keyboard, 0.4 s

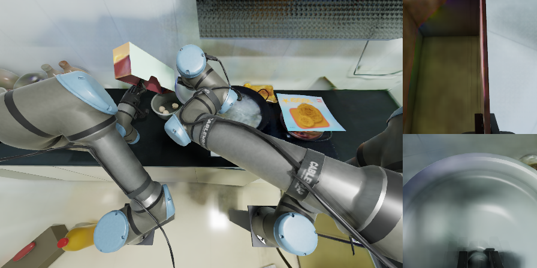R -35 476 497, -1 81 58, 98 12 -14, 22. L -317 521 582, 18 -1 98, -90 41 17, 5. Camera 773, 0 89 46, 100 0 0

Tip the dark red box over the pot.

R> x21 L> d1 s4 i2 e1 j1 x5
